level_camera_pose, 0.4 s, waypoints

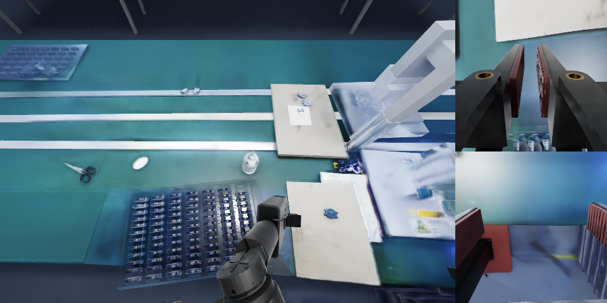R 598 526 -71, -1 100 1, 100 1 0, 86. L 166 546 95, 42 83 36, -5 41 -91, 11. Camera 641, -1 89 46, 100 1 0
R650632232499600501600501500086 L541637274542583536495541409011

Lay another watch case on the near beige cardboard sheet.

R649631233 L510638285541590512512507401014
